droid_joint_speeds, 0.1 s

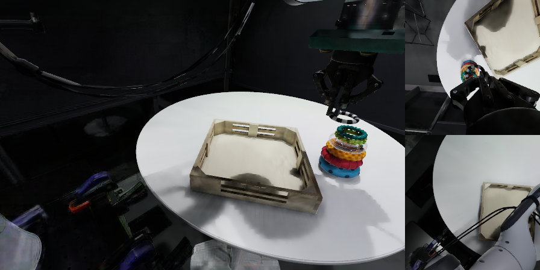R joints -13 37 -6 -84 2 121 -19, 686 -221 172, 1 -1 -100, -3 100 -1, 11. Camera 169 -328 361, 57 64 -52, 75 -66 0

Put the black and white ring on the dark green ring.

[-0.04, 0.23, 0.01, 0.29, 0.01, -0.06, -0.02, 1.00]
